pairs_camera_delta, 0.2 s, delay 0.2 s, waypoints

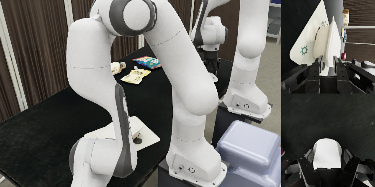R 394 -104 1616, 4 91 41, 93 -18 31, 67. L -100 201 1053, 16 -22 96, 5 -97 -23, 24. Camera 781, 0 -85 -53

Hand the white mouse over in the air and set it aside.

R: position x=+0 y=+0 z=+1 rotation rx=-0.2 ry=+0.0 rz=+0.3 grip=+1 | L: position x=+0 y=+0 z=+0 rotation rx=+0.0 ry=-0.2 rz=+0.0
